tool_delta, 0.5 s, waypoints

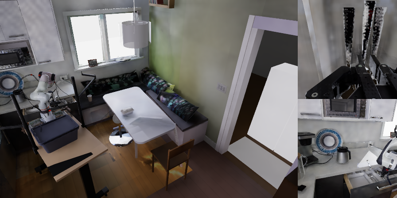R -1528 1719 2531, -13 97 19, -86 -2 -51, 18. Camera 1583, 0 52 85, 100 0 0

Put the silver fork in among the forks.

R495497501501498498501
